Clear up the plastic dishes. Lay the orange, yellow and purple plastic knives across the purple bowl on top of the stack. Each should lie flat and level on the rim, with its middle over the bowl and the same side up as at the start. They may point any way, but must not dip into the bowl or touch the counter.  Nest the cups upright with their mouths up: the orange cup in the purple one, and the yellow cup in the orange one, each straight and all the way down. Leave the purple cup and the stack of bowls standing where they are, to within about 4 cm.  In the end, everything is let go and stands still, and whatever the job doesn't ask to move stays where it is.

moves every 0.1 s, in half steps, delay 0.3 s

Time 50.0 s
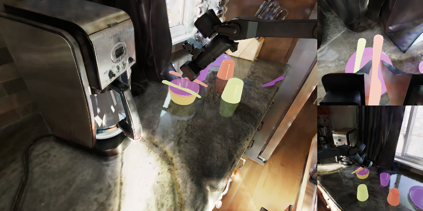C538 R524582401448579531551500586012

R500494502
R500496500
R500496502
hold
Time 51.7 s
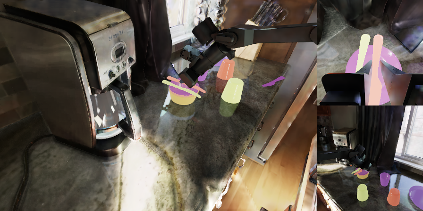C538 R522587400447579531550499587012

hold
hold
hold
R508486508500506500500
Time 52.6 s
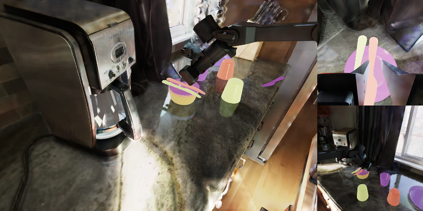C538 R525584402449579534555500584025

R610496575496558498500
R614498573496558498500
R618500567494558498500
R620500561494558500500
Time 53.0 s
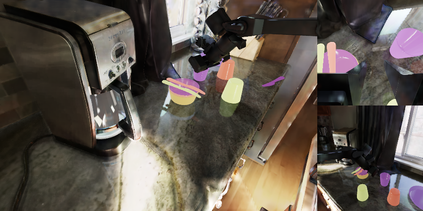C538 R541582416464581547579500562033

R621502551494558500500
R623502545494558500500
R629502539494560500500
R631500535494560502500
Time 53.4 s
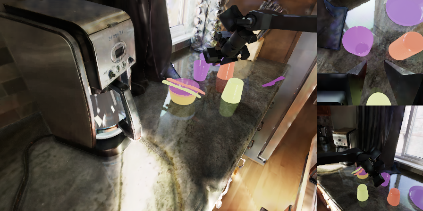C538 R567582431488583555598500521033

R631502525494560502500
R630502519494560502500
R630502509496560502500
R632502505496560504500
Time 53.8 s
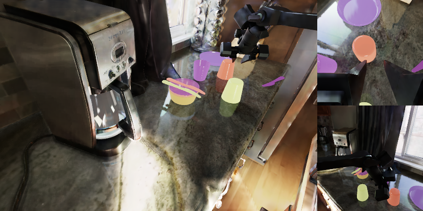C538 R593582439511585552598500480033

R634510497496560504500
R632518491496560504500
R616542485496554504500
R602562484496548504500
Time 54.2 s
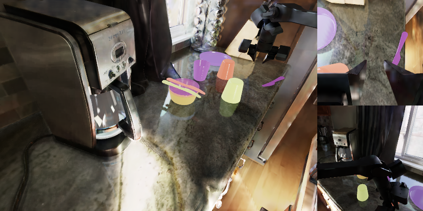C538 R619583441529587541581500441033

R562566491498530504500
R528560495500514502500
R504534500
R502512500
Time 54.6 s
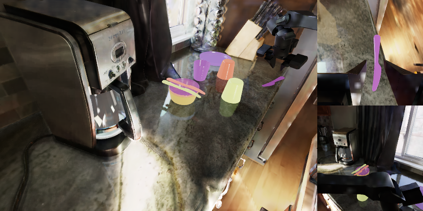C538 R641591438539588526555500417033

hold
hold
hold
R508516504
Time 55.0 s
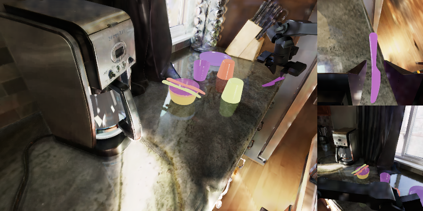C538 R643597438540588525553500415033

R514532510
R514536510
R510534506
R502524504
R500516502
R500508500498500500467
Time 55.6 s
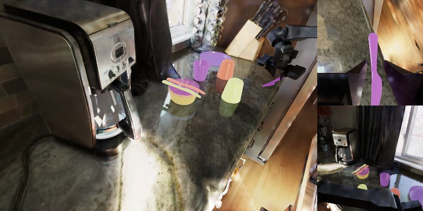C538 R645602439540588525552500415033

R500504500498500500467
R500502500500500500482
R500502500500500500488
R500502498500500500488
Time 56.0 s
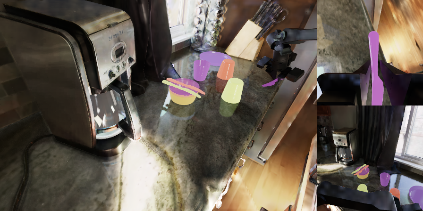C538 R646605439540588524552500415015

R500502500500500500488
hold
R500478498
R498456494
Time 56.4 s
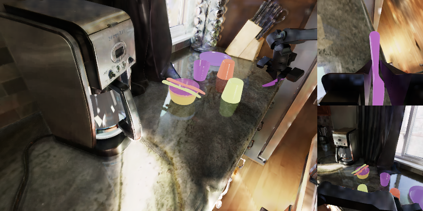C538 R646605439540588525552500415013

R480418496500490498490
R460394501500482498490
R424402508502466500490
R400422510502456500490
R376456513500446500490
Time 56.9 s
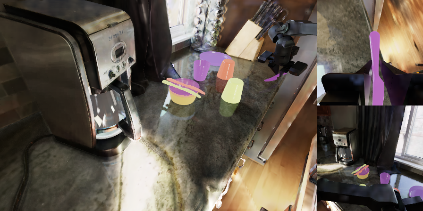C538 R643595439539588525556499417013

R368476509500444500490
R368492503500442498490
R366496497502442498490
R366498489502442500490
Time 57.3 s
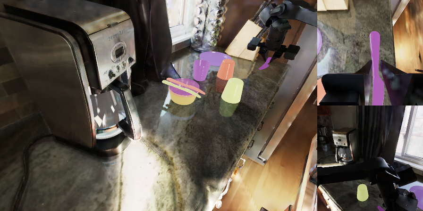C538 R626582441531588535575500434013

R368496483500442500490
R369498473500442500490
R371496469502444498490
R371500461502444498490
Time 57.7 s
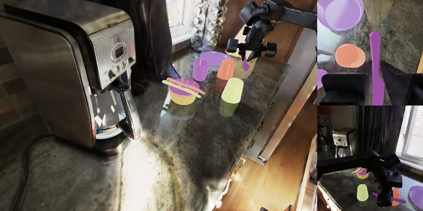C538 R599581441515588544595499469013

R373496455502444500490
R375496447500442500490
R379498443500442500490
R382498435502444500490
